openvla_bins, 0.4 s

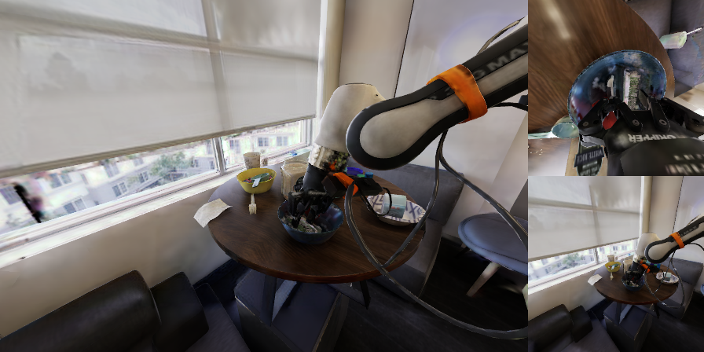R 107 128 484, -23 90 37, -88 -3 -47, 48. Camera 348, -7 -92 -38

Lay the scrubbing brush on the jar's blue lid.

127 133 130 129 128 128 137
